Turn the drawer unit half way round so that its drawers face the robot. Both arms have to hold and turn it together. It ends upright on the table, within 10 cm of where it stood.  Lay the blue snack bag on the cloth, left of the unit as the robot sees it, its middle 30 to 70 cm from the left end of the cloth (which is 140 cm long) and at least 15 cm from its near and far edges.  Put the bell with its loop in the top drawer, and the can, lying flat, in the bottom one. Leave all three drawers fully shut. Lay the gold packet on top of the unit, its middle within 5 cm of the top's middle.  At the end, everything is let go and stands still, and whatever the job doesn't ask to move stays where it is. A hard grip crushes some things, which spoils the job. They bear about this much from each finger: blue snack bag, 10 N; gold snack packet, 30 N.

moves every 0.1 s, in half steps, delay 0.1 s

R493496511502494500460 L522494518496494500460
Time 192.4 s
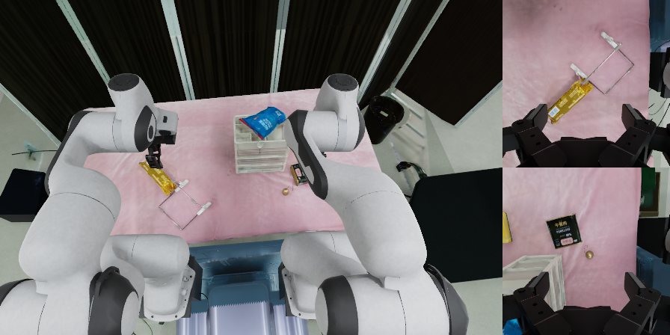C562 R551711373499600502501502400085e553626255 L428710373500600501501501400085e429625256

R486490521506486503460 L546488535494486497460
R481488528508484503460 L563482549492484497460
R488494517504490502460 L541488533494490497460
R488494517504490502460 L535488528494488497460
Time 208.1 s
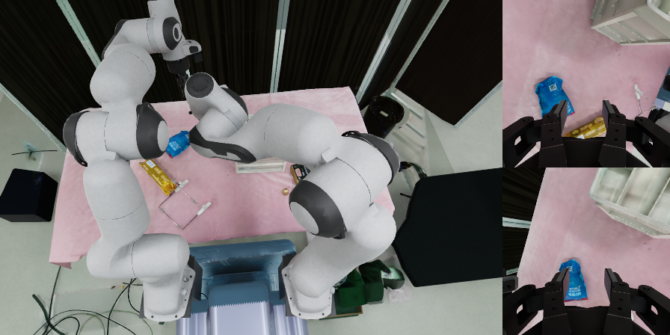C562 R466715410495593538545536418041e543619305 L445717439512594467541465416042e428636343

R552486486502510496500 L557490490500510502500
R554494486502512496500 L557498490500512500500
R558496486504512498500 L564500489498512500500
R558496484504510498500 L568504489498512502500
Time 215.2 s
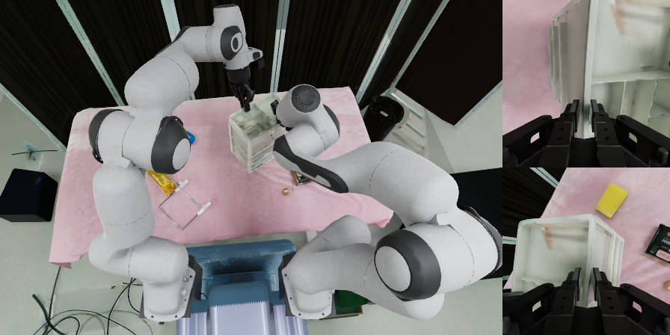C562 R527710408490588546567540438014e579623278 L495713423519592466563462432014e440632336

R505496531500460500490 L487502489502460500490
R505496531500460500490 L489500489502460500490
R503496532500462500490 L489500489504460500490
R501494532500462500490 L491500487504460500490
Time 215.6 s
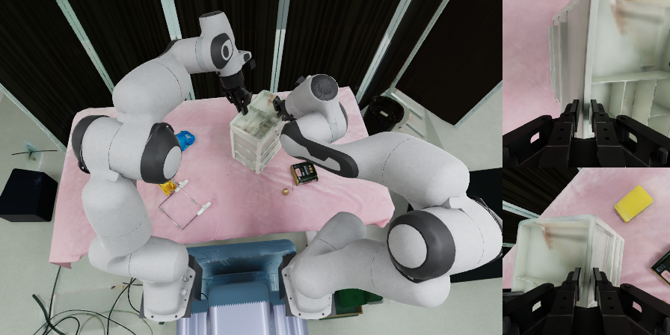C562 R528710414477588542582540459014e585624285 L493713419527592473580463453014e438626327

R501496532498462500490 L493502487502460500490
R501496532498460500490 L495502487502460500490
R499494532500460500490 L497500488502460500490
R497494530500460500490 L498498486504460500490
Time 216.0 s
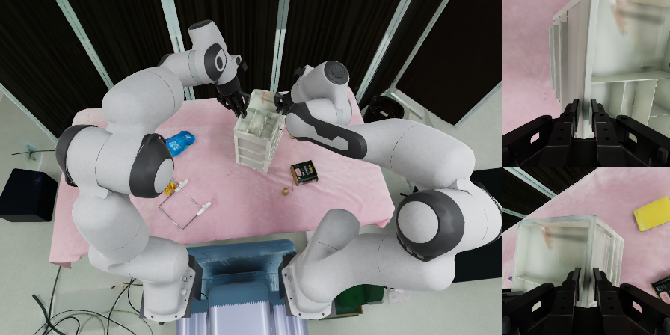C562 R528710420467588534590540484014e590626294 L492713416534592482590463477014e436622318

R495494528498462500490 L500500484504460500490
R493494529498462500490 L502500486502460500490
R493494529498462500490 L503500488502460500490
R493494529500460502490 L505498489502460500490
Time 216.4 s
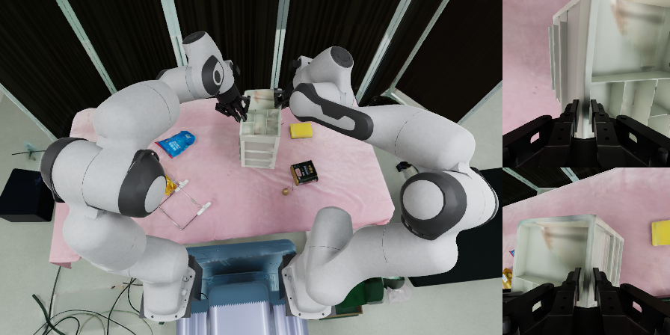C562 R526710426459588523591540510014e594630305 L493713411537592492593463504014e434619308

R491494527500460500490 L509500489504460502490
R489492527498460500490 L509498489504460502490
R489492525498462498490 L511498491502460500490
R487492525498462500490 L511498491502462500490
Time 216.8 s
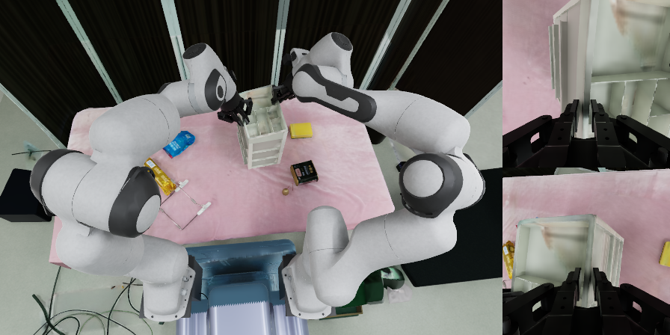C562 R522710431454588510584540536014e597635316 L496713408537593503588464530014e434618300

R487492523500462500490 L513498491504462500490
R487492523500460500490 L515498494504460500490
R486490521498462498490 L515496494504460500490
R486492519498462498490 L517496496502462502490
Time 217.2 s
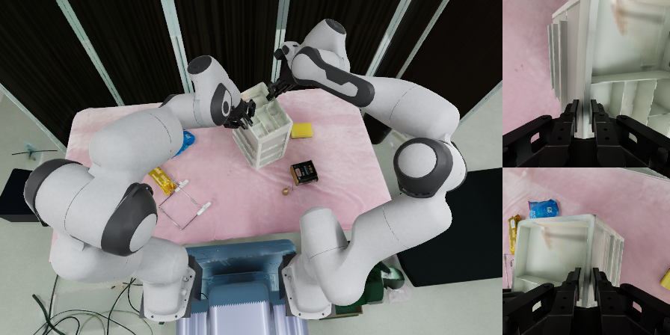C562 R518710436452588496570541559014e597641329 L499713405535593513576463554014e434617295

R486490519498462498490 L516496498502462502490
R486490517500462498490 L518496498504462502490
R484488514500462498490 L518496500504460502490
R487488513500464498490 L520496502504460502490
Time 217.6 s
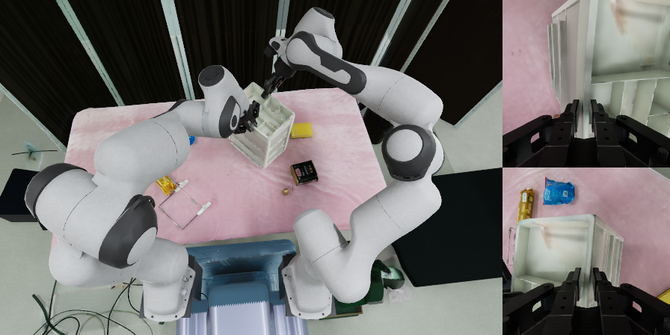C562 R513711439455588483550540577014e593648341 L504713404529593523557464573014e435617292

R487488511498464498490 L520496504504462502490
R487488511498464498490 L519496506504462502490
R487488509500464496490 L519496508504464502490
R491488509500466496490 L521496510504466502490
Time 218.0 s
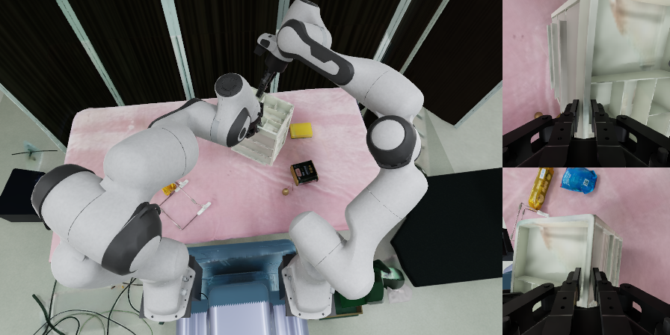C562 R507711440462588471527541587014e586653351 L508713403521593530535464587014e438618291

R495486508500470498490 L519496512502468500490
R495488506500472498490 L517496510502472502490
R497488506500476498490 L513496509502476502490
R500486504500478498490 L513496509502476502490
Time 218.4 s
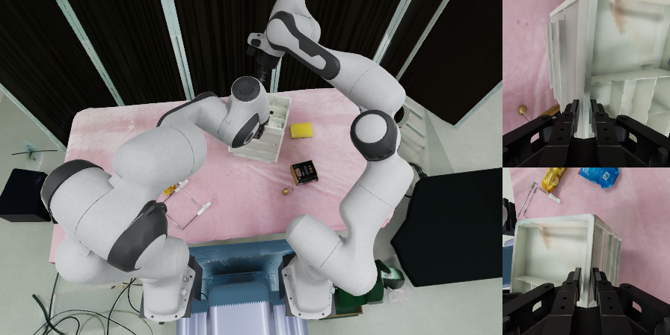C562 R503711440469588463507541591014e579658358 L513713405515593534515464592014e441618292

R500486504500480498490 L513496511502478502490
R500486504502480498490 L511498509502476502490
R500490502500480498490 L509500509504478502490e594528448
R502494500500482498490 L511506509504478504490e594534454
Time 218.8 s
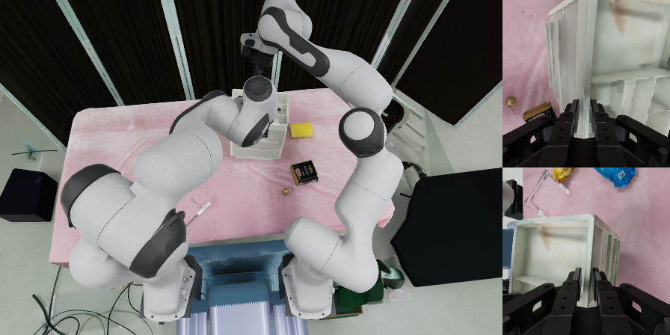C562 R500711439475588459492540591013e573660361 L515713406510593536500464593014e450621289

R506510503500488498490 L507520507502486504490
R510520505502494496490 L503530506500492502490
R511530507 L499542506e536518502
R511532507 L500546504e545522497
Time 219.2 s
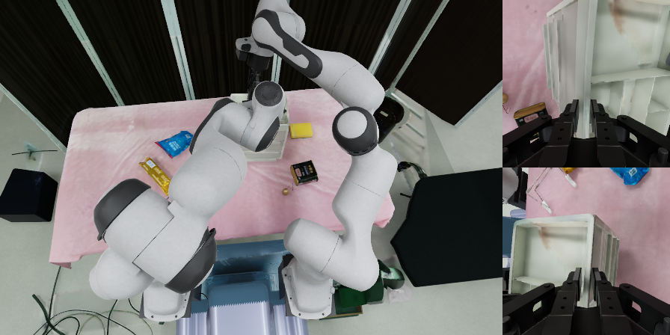C562 R499717439479588457486541590013e571663363 L517718407507593536493464593014e462625285

R511520505 L498538502
R514512504 L500528502
R513508505 L498524504e531518493
R511508505 L498524504e538524488
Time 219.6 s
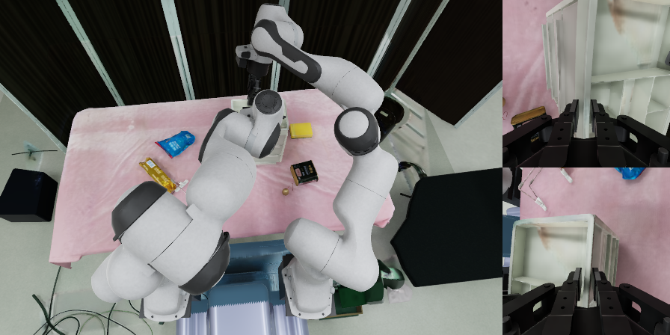C562 R499723439479588457485541590013e573665364 L517725407507593537493464593014e467628284

R511504505e510510501 L498520502
R514500504e510510501 L498516502
R513498505 L498514504e525518491
R513500505 L498518504e536526486
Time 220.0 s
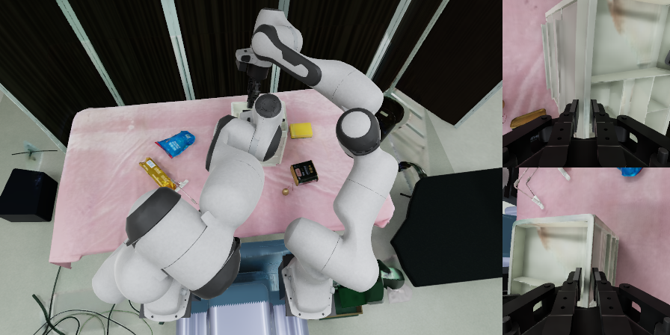C562 R499726439479588457485541590013e574667364 L517727407507593537493464593014e472631282

R514504504 L498520502
R514502504 L496520502
R512500503 L496518502
R514498504 L496516502
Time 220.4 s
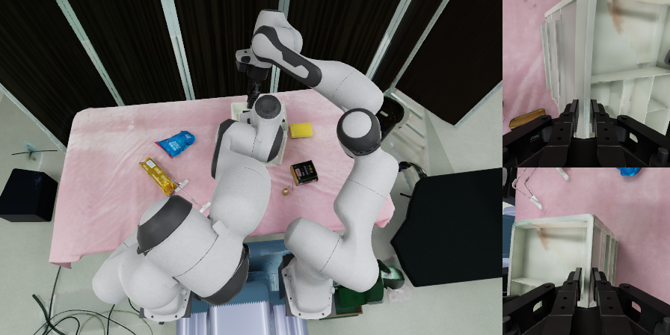C562 R499727439478588457485540590013e574668364 L517728407506593537492463593015e475633280

R514498504 L496516500
R514498504 L496516502
R514498504 L496516502
R514498504 L496516500
R514498504 L496516500
R514498504 L496516500
R514498504 L496516500
R514498504 L496516500
R514498504 L496516500
R514498504 L496516500
R514496504500500498518 L496514500500500504515
R514496504500500498518 L496514500500500504515
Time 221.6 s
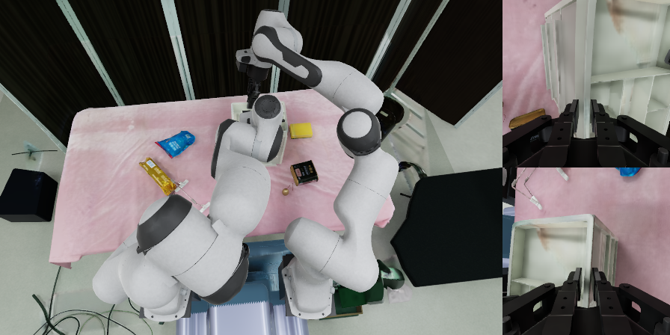C562 R499727439478588457486540590013e574668364 L517728407506592537493463593015e475633281

R514488504500500498518 L496506500500500504515
R505478509502502500510 L498494502500500502509e522520480
R505450507502502498500 L492458497e514518463
R509428509 L491432487
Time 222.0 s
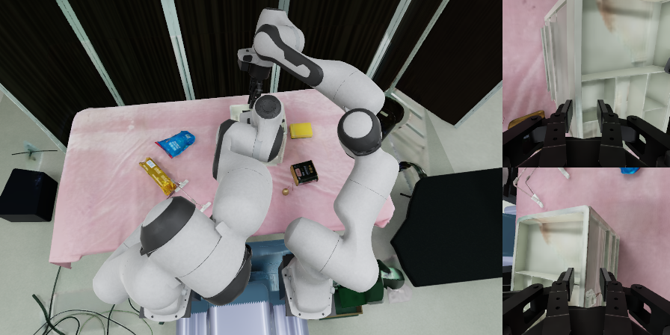C562 R501724440479588457486541590030e575666364 L516726408505592538493462592030e475634278

R525428509502510496500 L468438478496506502500
R536448502503518494500 L442464478494510503500
R528478497502514498500 L449492484494508503500e484494482
R529488495502514498522 L456498481496508504540e488498481
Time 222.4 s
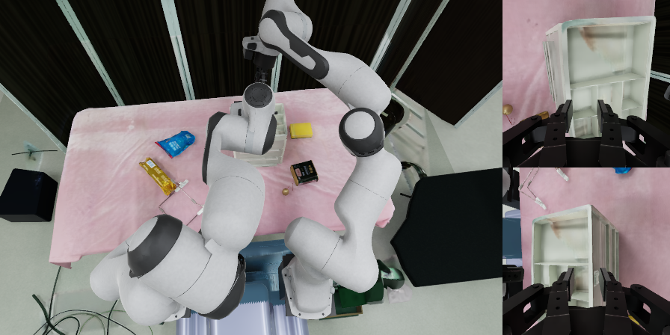C562 R507714440478589460494540591030e576662361 L508716405506593536498464593030e472633272

R533490496503520492522 L448502480494510503540
R543486493503522492519 L426502478494512503540
R529486491502514496511e534490480 L453502485494508501537
R527490493502514496500e532494481 L460502484496508502529
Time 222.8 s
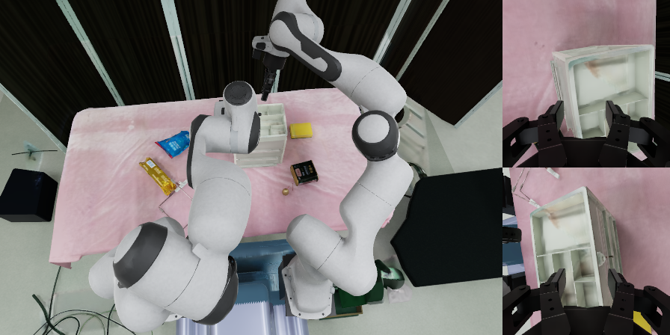C562 R514712439477590463508539592052e583659356 L496716403507594533505467594057e468631270

R533494496503520492500 L448502480494512503520
R547490495505522492500 L422502479494512503512
R533488496504514496500 L451502485496508504500
R525492493502514496500 L462502484496510504500
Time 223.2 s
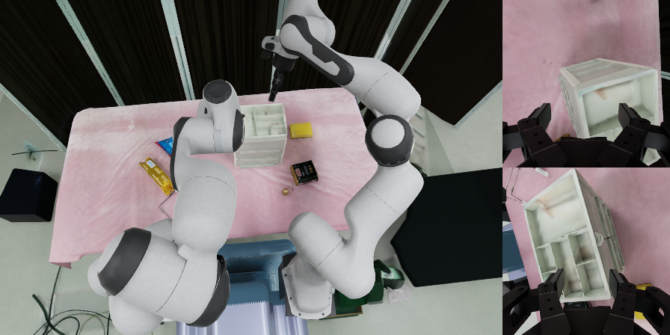C562 R522712438476592468520537590052e590656351 L485716401507595530512470594077e465630268

R531494495503520492500 L448502480493512505500
R549490493505524492500 L422502479492512503500
R535488494504516496500 L451502485496508502500
R525492491502514496500 L460502484496508502500
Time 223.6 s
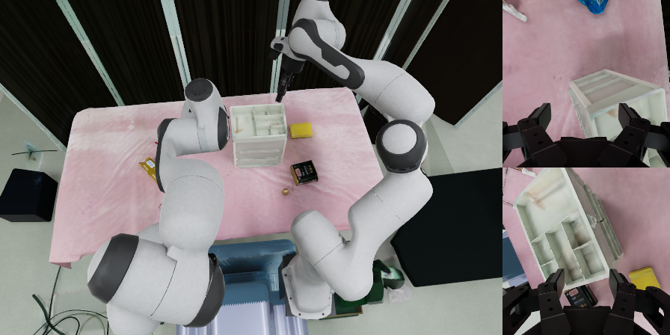C562 R530711436476593472534535587052e594653345 L473716398508596526520473594077e462629267

R527494493503520492500 L448502480496512504500
R543490491503522490500 L424502478493512505500
R533490492502514496500 L453502485494508503500
R521494488502514496500 L462500484494508503500
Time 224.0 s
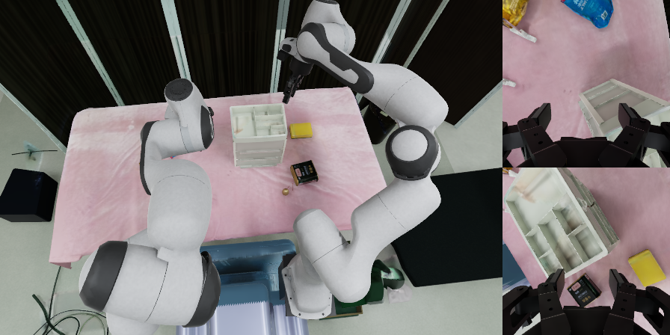C562 R537710434477594475546533582052e598650339 L462717396507597523527476593077e460628266

R524496486503520492500 L448500482494512503500
R536494480505524490500 L424500480494512503500
R526492487504514496500 L451502485496508502500
R518496484502514496500 L459502486496508502500
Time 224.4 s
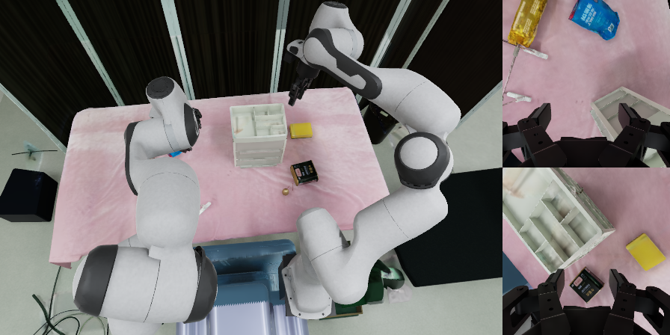C562 R542710431478595480558529576052e601647332 L450716393507598520534479592077e459628266

R520498480503520492500 L446502480494512503500
R529496473505522490500 L424502478492512503500
R520494478503514494500e514490463 L453500485494508503500
R515498477502514496500e514494467 L461502488496508504500
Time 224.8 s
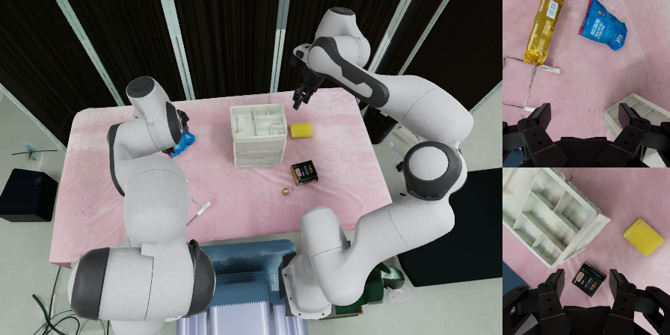C562 R547710426480597484568526569052e603643324 L438716391506598517541482590077e458627267

R515500475503520494500 L447502484494512503500
R524502462505524492500 L424502480492512501500
R517498476505516494500 L451502487494508501500
R511500475503514494500 L461502490496510504500
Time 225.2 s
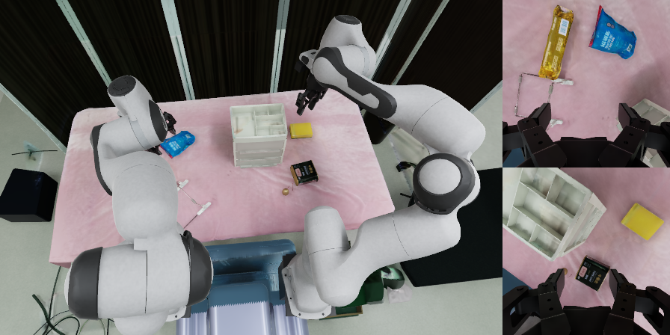C562 R551711420481597488577523559052e606642316 L427716388506599513547486587077e457626269

R510502467501520492500 L449502484494512503500
R515504453503522490500 L426502480492512501500
R513500469505514494500 L451502487494508501500
R509502471505514494500 L461500490496508504500
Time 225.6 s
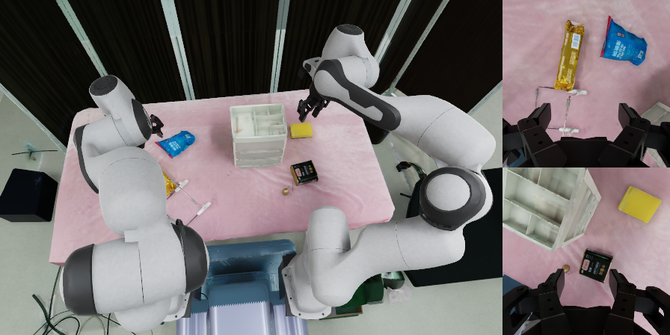C562 R553712412484598491585519549052e606639307 L415716386505599510554489583077e455624272

R508504465503520492500 L451500485494512503500
R508506447503522490500 L426502480492512503500
R508502467505514494500 L451502489494508501500
R507502469505516494500 L459502489494508501500
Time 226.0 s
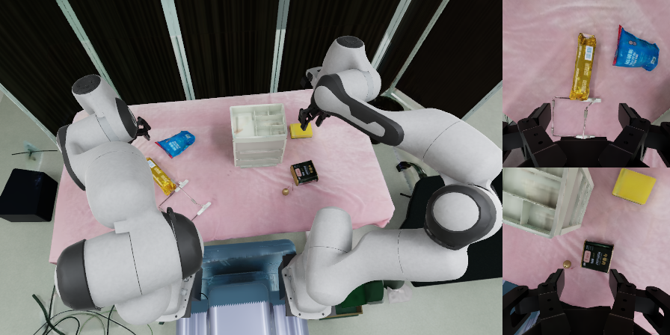C562 R554713403487599494591514538052e607638297 L403716383503600507560493580077e452623275

R509506459503522492500 L449504484494512503500
R510508443503524492500 L428504480494512501500
R513508439505526492500 L437514487494512501500
R515508437505528490500 L451522491494512503500
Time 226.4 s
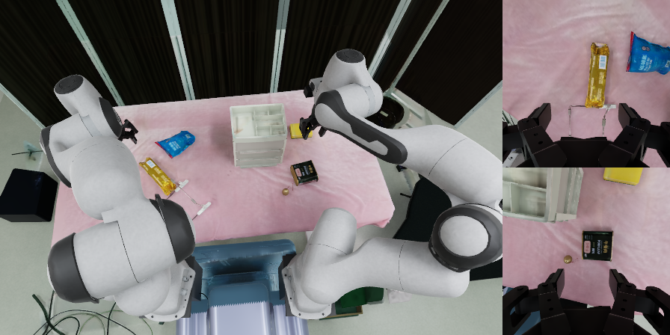C562 R556715393491600497597509522052e608639286 L391717381502600504567496574077e449621280

R509506451503522490500 L466522494494508503500
R509506451503522490500 L478532496496506502500
R512506445503526490500 L488542499496508502500
R510506447503520492500 L494542499496506502500
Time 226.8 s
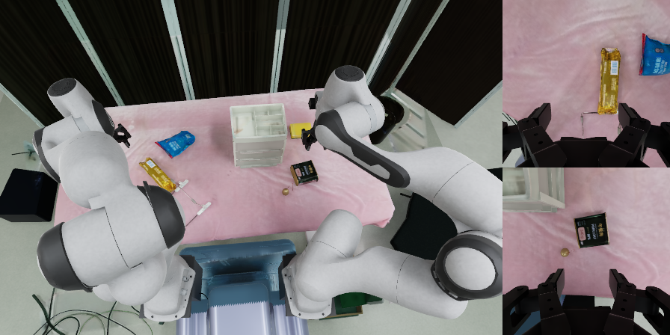C562 R558717381498600499600502504052e607641275 L386723380500600501571499570077e445619284

R507502477502510496500 L508548505
R504498504e490492497 L521554506
R499498508 L525562507
L527562509
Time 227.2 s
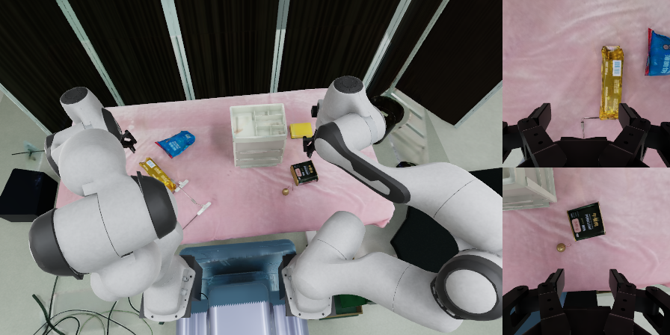C562 R559718378499600500600501501052e607642269 L389734381500600500572500570077e441618289

R502496502 L529558509
R500496502 L537564510
L525544507
L521542506
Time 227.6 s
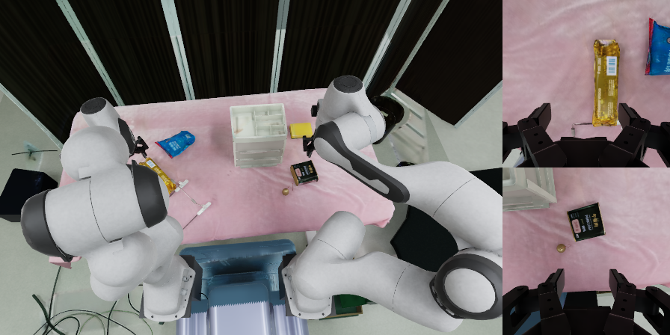C562 R559717378499600500600501500052e606642269 L395746384500600500572500570077e436618296

L527550507
L535566508
L523548507
L514532504
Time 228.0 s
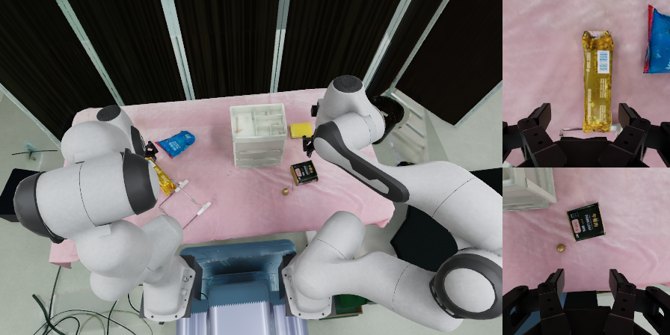C562 R559717378499600500600501500052e606642269 L400756385500600500572500570077e431618302

L516528504
L520534504
L514530504
L508520499
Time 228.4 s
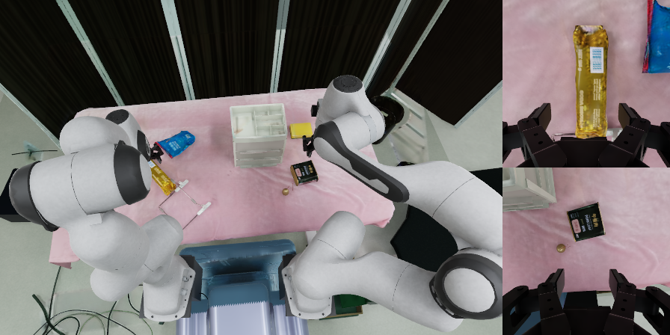C562 R559717378499600500600501500052e606642269 L403761387500600500572500570077e427619307

L510516499
L508516499
L508516501
L508516501
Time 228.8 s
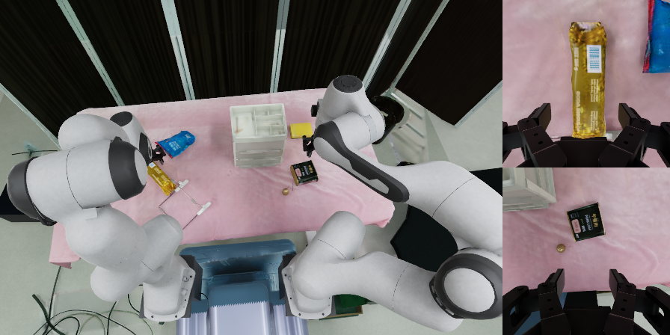C562 R559717378499600500600501500052e606642269 L404764387500600500572500570077e424619309

L510514501
L506510499
L502506498
hold
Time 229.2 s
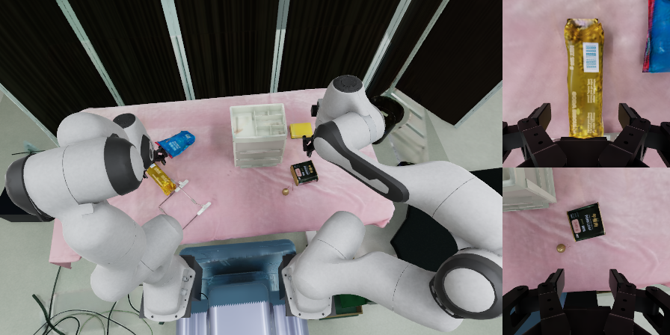C562 R559717378499600500600501500052e606642269 L405766387500600500572500570077e423620311

hold
L502502498
L502502496
L502502498
hold
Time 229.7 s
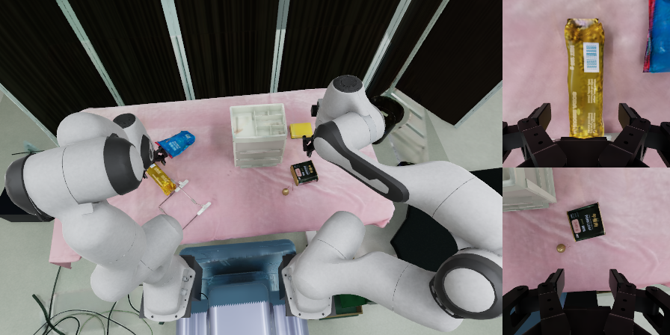C562 R559717378499600500600501500052e606642269 L405766387500600500572500570077e422620311

hold
hold
hold
L498524504
L495546506
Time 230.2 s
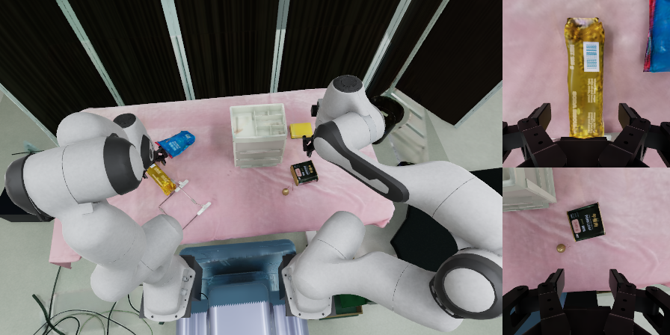C562 R559717378499600500600501500052e606642269 L405767387499600499572501570077e420621313

L493560509
L491552507502498500500
L495540506
L502540504
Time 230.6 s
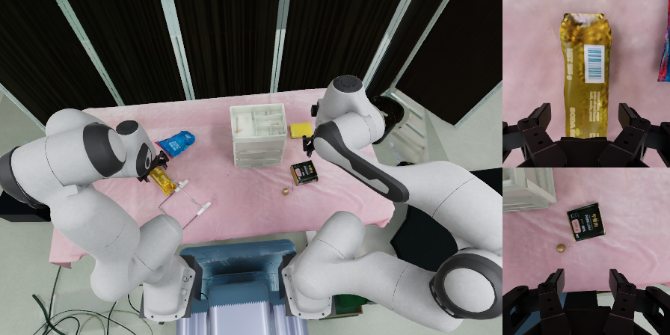C562 R559717378499600500600501500052e606642269 L404778388500600500571500570077e410625321

L500524502500498500473
L498508502500498500473
L498494502500500502476
L500496498500502502484
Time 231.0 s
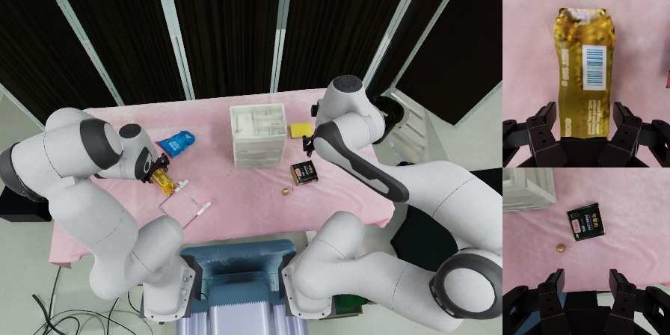C562 R559717378499600500600501500052e606642269 L404781389500600500571500571057e408627325

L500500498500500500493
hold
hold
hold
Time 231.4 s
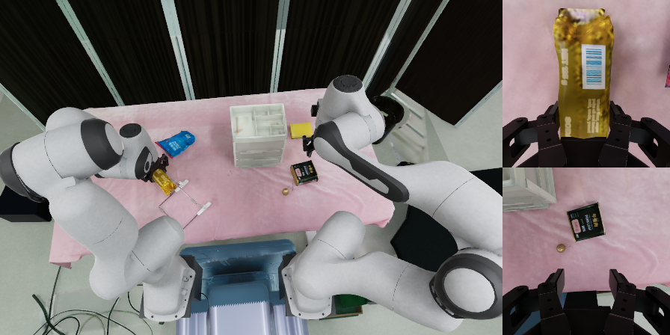C562 R559717378499600500600501500052e606642269 L404781389500600500571501571050e409627324

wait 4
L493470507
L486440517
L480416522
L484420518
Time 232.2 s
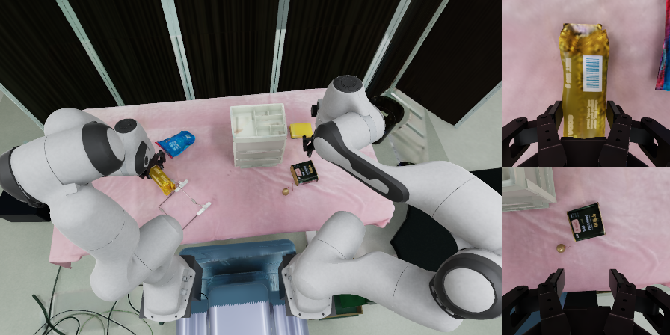C562 R559717378499600500600501500052e606642269 L401771391499600500571501571050e412624319

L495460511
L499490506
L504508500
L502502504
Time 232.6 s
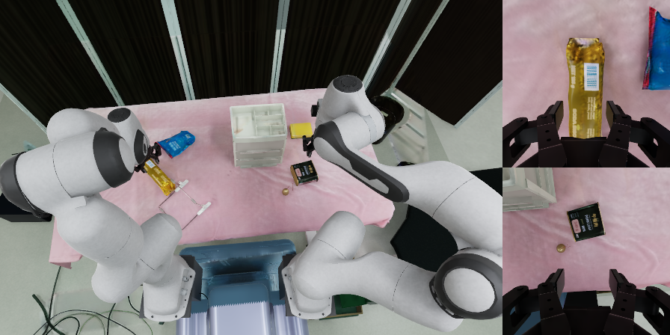C562 R559717378499600500600501500052e606642269 L401766392500600499571500571050e417621314

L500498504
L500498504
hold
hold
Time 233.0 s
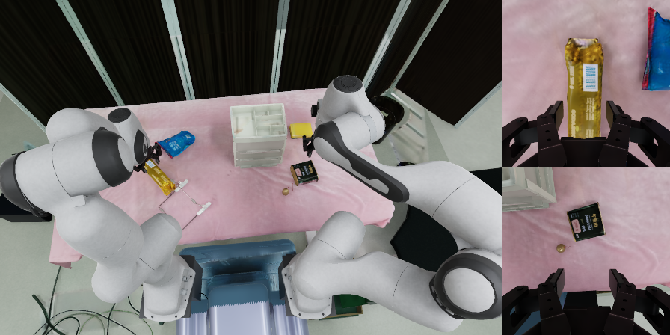C562 R559717378499600500600501500052e606642269 L400766392500600500571500571050e417621315

hold
L507510493500500500518
L514520485500500500518
L518532484500500500515
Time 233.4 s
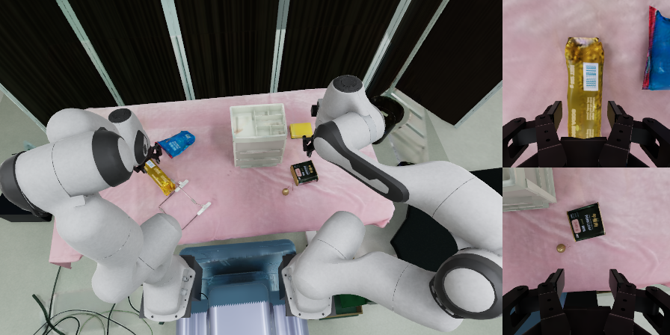C562 R559717378499600500600501500052e606642269 L402768391500600499571501571061e416622315

L515534488502500500507
L507534493
L503532494
L502526496
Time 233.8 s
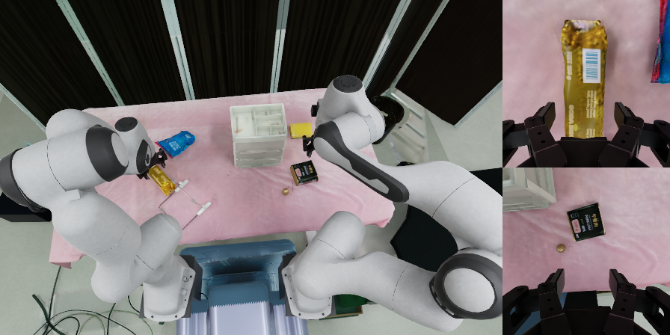C562 R559717378499600500600501500052e606642269 L404774388499600500571500571068e413623318

L504522500
L502518502
L500518502
L498516500
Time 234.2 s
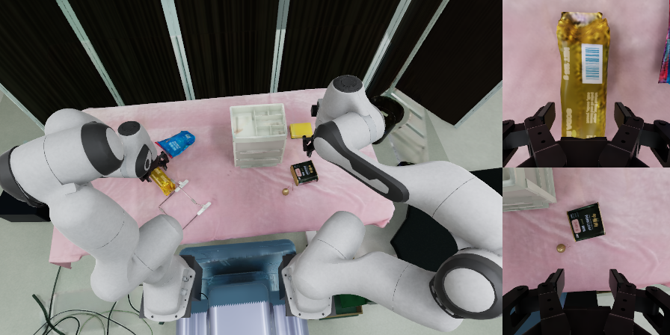C562 R559717378499600500600501500052e606642269 L404778388499600500571500571068e409625322

L498516500
L502516502
L502512502
L500506502500500500481
